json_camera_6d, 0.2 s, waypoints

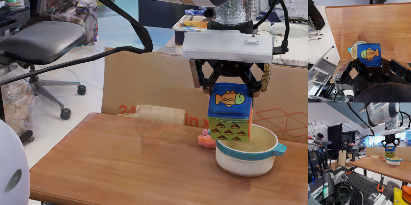R 144 0 758, 12 83 55, -95 -7 31, 67. Camera 467, 0 -91 -42
{"arm": {"position": [0.144, 0.000, 0.758], "rotation": [-0.291, 0.559, -0.776, -0.949, -0.067, 0.307], "gripper": 0.067}}

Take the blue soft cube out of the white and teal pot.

{"arm": {"position": [0.106, 0.023, 0.744], "rotation": [-0.307, 0.457, -0.835, -0.949, -0.086, 0.302], "gripper": 0.027}}
